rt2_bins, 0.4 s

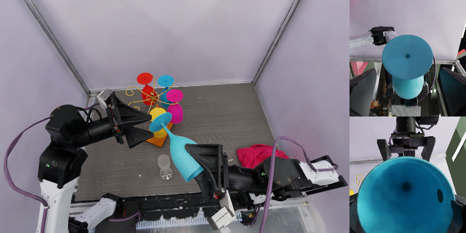R 53 -11 543, 19 98 7, 4 -8 100, 80. L 150 89 546, 35 -93 -7, 4 -6 100, 88. Camera -96 26 979, 53 -3 -85, -7 -100 -1

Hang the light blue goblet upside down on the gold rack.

0 128 128 129 129 128 128 82 125 125 129 129 128 136 2
